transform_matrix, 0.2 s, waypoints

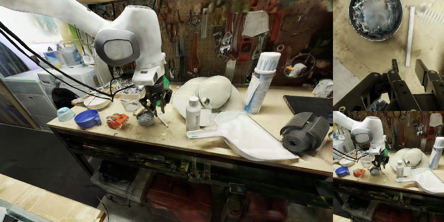R 470 -412 78, 10 1 -99, 73 -68 7, 32. Camera 66 -585 378, 78 27 -56, 28 -96 -8
matrix: 0.678 0.729 0.100 0.470 0.732 -0.682 0.008 -0.412 0.075 0.068 -0.995 0.078; gripper: 0.032

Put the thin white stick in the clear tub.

matrix: 0.686 0.721 0.096 0.472 0.717 -0.692 0.080 -0.421 0.124 0.014 -0.992 0.068
